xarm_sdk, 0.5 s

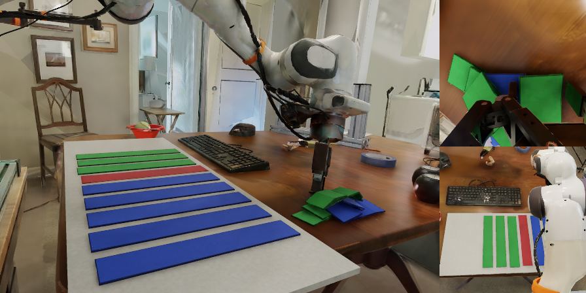R 692 -200 24, -26 -21 -94, 74 58 -33, 58. Camera 199 -654 249, 46 86 -22, 89 -46 5
arm.set_servo_cartesian([692.5, -199.6, 23.5, -160.6, 0.2, 128.2])
arm.set_gripper_position(561)

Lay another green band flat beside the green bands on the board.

arm.set_servo_cartesian([692.4, -201.1, 19.7, -160.5, 0.1, 128.3])
arm.set_gripper_position(563)
